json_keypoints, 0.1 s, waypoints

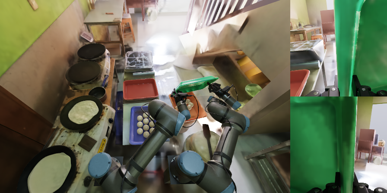R 713 -629 180, 85 52 10, 51 -85 12, 18. L 641 -296 174, 99 4 -11, 3 -100 -9, 22. Camera -122 0 1053, 62 -1 -79, -2 -100 -1
{"right": {"points": [611.7, -691.7, 167.7, 703.8, -613.0, 177.7, 723.0, -645.3, 182.3]}, "left": {"points": [521.7, -301.2, 187.2, 641.5, -317.5, 172.0, 640.2, -275.4, 175.6]}}

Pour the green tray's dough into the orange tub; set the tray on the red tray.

{"right": {"points": [612.0, -690.6, 170.1, 708.3, -619.0, 179.9, 718.6, -635.9, 182.5]}, "left": {"points": [521.8, -300.3, 188.3, 641.1, -306.5, 173.1, 640.7, -286.5, 174.7]}}
